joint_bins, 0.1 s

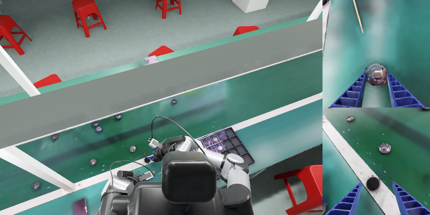R joints -52 -28 60 -87 -66 41 -103, 373 120 89, 16 74 -66, 93 -33 -15, 61. L joints 18 31 -16 -130 38 71 132, 197 137 32, 21 -46 -87, -90 -43 1, 41. Camera -83 49 1292, 56 0 -83, -1 -100 0

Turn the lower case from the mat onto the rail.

129 125 123 128 118 129 128 152 120 130 133 128 136 135 125 73
